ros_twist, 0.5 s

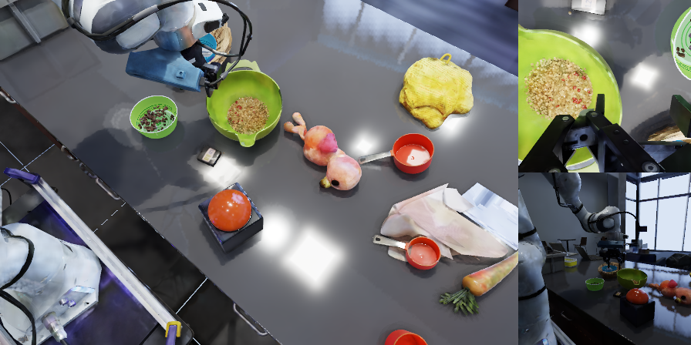R 475 14 134, 9 4 -100, -35 94 1, 66. Camera 172 -426 723, 34 29 -89, 63 -77 -1

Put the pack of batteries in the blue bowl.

twist: {linear: {x: -0.090, y: -0.103, z: -0.036}, angular: {x: 0.02, y: -0.11, z: -0.12}}
gripper: {position: 0.066}
